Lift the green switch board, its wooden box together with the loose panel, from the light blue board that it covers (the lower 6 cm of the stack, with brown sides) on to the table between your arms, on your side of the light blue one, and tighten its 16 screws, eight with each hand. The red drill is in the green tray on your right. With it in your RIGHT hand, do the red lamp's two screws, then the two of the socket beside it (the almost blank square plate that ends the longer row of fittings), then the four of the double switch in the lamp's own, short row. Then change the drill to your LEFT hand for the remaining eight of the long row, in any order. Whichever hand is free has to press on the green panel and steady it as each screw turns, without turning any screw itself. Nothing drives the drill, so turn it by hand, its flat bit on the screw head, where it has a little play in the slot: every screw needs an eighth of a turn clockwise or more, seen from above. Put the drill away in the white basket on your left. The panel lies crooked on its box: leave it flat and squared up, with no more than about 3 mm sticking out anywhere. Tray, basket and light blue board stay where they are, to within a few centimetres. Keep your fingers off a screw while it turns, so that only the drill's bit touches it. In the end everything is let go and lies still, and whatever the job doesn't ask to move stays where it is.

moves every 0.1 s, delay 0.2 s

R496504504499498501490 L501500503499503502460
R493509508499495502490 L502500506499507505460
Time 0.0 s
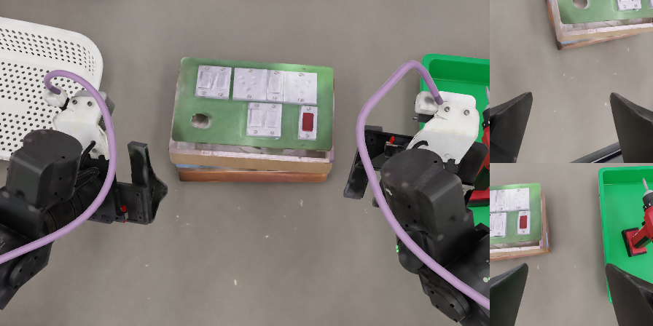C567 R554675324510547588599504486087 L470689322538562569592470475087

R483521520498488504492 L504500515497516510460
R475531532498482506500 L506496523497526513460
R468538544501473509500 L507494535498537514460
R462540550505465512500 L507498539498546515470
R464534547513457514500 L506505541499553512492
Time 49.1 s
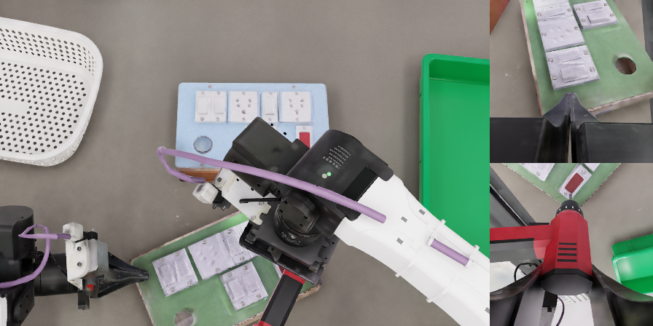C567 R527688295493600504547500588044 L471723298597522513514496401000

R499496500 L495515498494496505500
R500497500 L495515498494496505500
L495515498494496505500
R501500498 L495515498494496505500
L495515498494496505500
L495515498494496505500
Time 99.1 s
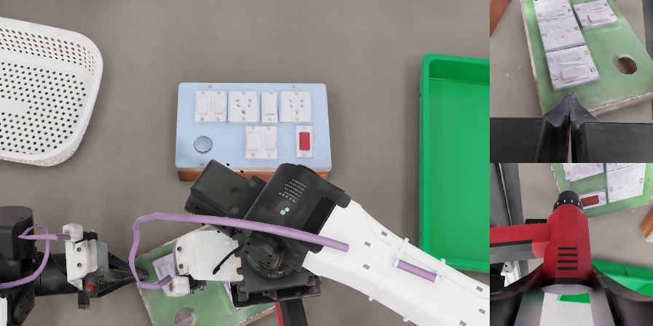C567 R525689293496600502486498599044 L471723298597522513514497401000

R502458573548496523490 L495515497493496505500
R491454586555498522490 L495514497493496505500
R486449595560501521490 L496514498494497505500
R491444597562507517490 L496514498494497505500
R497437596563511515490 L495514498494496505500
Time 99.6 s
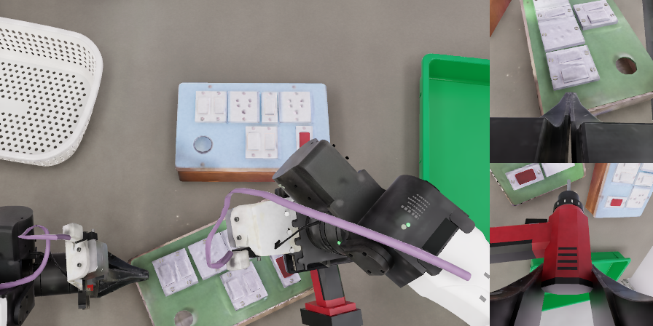C567 R533683309478591536486460591044 L471723298597522513514497401000

R507433588562515512490 L496514498494496505500
R517429581562519511490 L496514498494496505500
R529431568559523509490 L495514498494496505500
R539432558558526508490 L495514498494496505500
R549442545555529506490 L495514497494496505500
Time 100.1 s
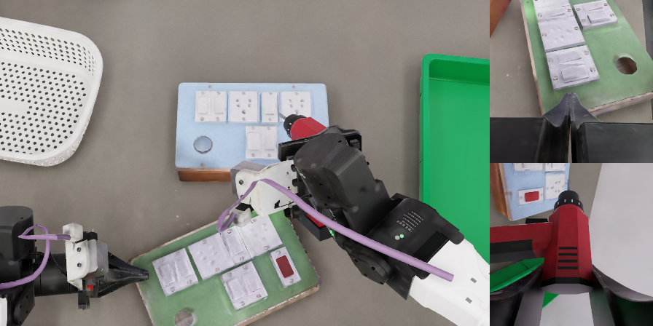C567 R536683336482558579490419557044 L471723298597522513514497401000

R558453536552532504490 L496514498494496505500
R561471524546533502490 L496514498494496505500
R563486515541534501490 L495514498494496505500
R557498507536530502490 L495514498494496505500
R550504501532527504490 L495514497494496505500
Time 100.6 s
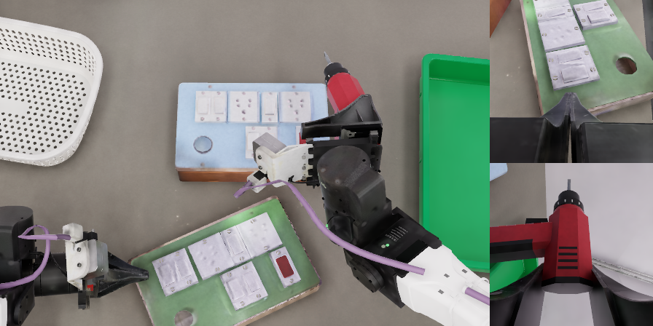C567 R547684346501531595491405531044 L471723298597522513514497401000

R539507499529521507490 L496514498494497505500
R528508498527516510490 L496514498494497505500
R520504499525511512490 L496514498494496505500
R514497500524508513490 L496514498494496505500
R511502499517505510490 L495514498494496505500
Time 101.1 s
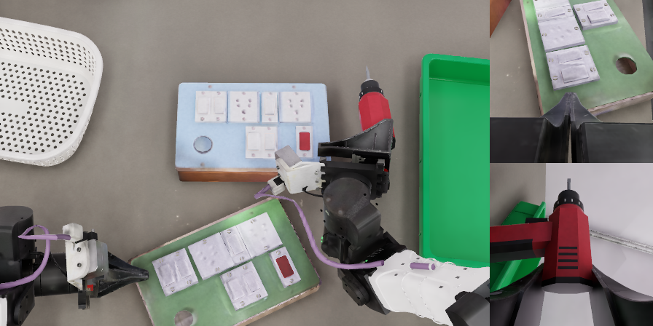C567 R558701347522514597488402517044 L471723298597522513514497401000

R510506499512504508490 L495514498494496505500
R508506499508503506490 L495514497494496505500
R508507499505502504490 L496514498494497505500
R507506499503502503490 L496514498494497505500
R506505500 L496514498494496505500
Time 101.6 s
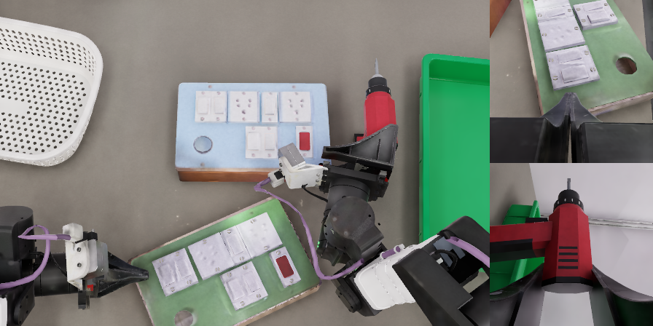C567 R559703347525502597495400503044 L471723298597522513514497401000

R506504500 L495514498494496505500
R506504500 L495514498494496505500
R506504500 L495514498494497505500
R506504500 L496514498494497505500
R505504500 L496514498494497505500
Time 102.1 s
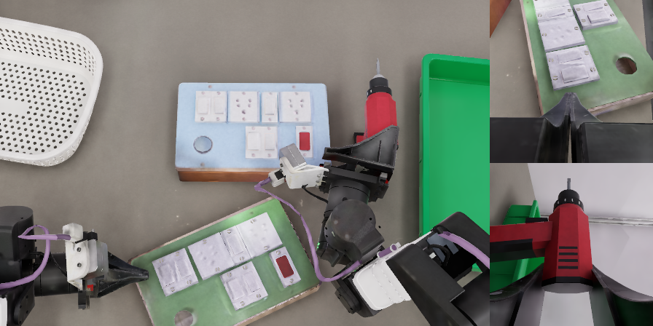C567 R560703346525501597496400502044 L471723298597522513514497401000

R504503500 L496514498494496505500
R503503500 L496513498494496505500
R502503500 L496514498494496505500
R502502500 L495514498494496505500
R501502500 L495514498494496505500
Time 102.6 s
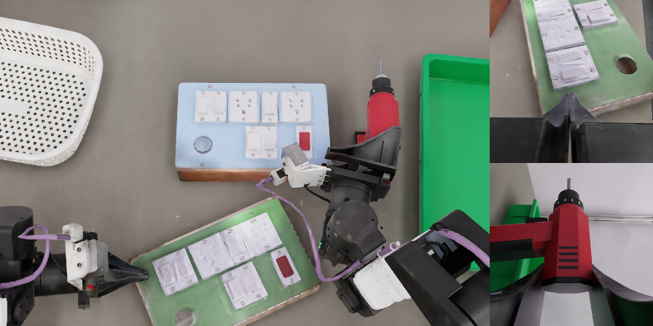C567 R561703346525500597498400501044 L471723298597522513514497401000

R501502500 L495514497494496505500
R501502500 L496514498494497505500
R501502500 L496514498494497505500
R501502500 L496514498494496505500
R501502500 L496514498494496505500
R501502500 L495514498494496505500
R500502500 L495514498494496505500
R500502499 L495514497494496505500
R501502499 L496514498494497505500
R500502499 L496514498494497505500
R500502499 L496514497494496505500
R500502499 L495514498494496505500
R501502499 L496514498494496505500
R500500500 L495514498494497505500
R499498501 L496514498494497505500
R499498501499500499537 L496514498494496505500
R499498501499500499537 L496514498494496505500
R499498501499500499535 L495514498494496505500
R497488502505499504500 L495514498494496505500
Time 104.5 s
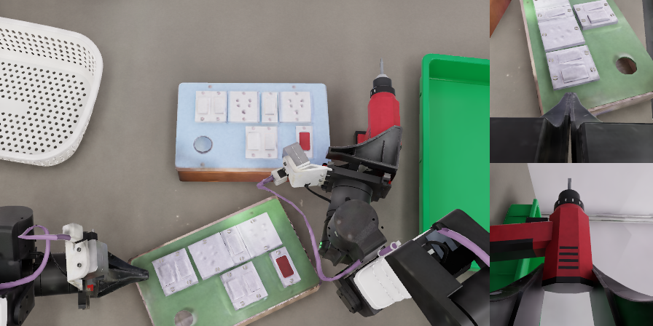C567 R561705346526503597496400504060 L471723298597522513514497401000

R495482502509498506500 L495514497493496505500
R495481502509498507500 L496514498494497505500
R495481502509498507500 L496514498494496505500
R495481503509495507500 L496514498494496505500
R495481503509492508500 L496514498494496505500
R494482503508487508500 L495514498494496505500
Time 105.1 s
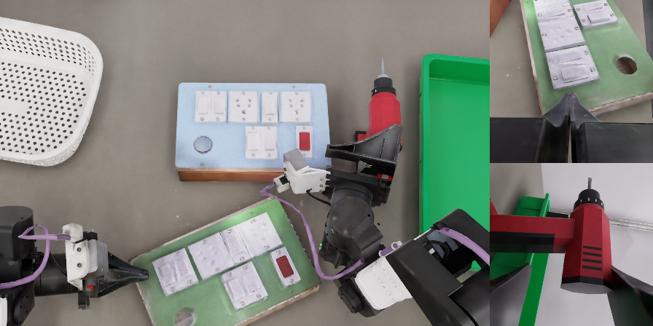C567 R562708346527507596491401510080 L471723298597522513514497401000

R495483502507482508500 L495515497493496505500
R494483502507482508500 L495514497493496505500
R492483502507483508500 L496514498494497505500
R490483503507487508500 L496514498494497505500
R490484502506491507500 L496514498494496505500
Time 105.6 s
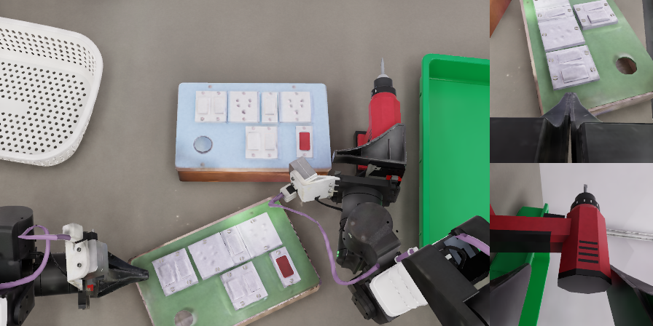C567 R562707346513507599493401508080 L471723298597522513514497401000

R493484502506494507500 L496514498494496505500
R495485501506496506500 L495514498494496505500
R497487501505497505500 L495514498494496505500
R498488500505498505500 L495514497493496505500
R499489500505499504500 L496514498494497505500
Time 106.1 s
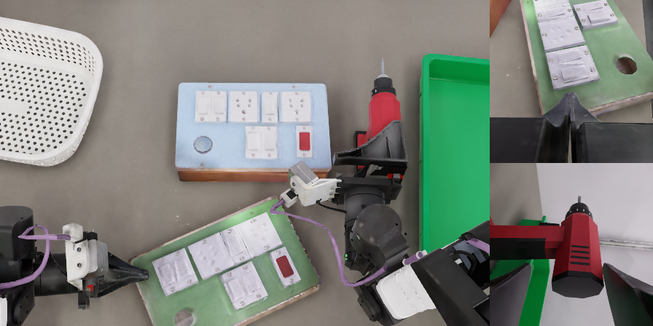C567 R560706347506506600495400507080 L471723298597522513514497401000

R499490500504499503500 L496514498494496505500
R500494500503500502500 L496514498494496505500
R500497500 L495514498494496505500
L495514497494496505500
L495514497493496505500
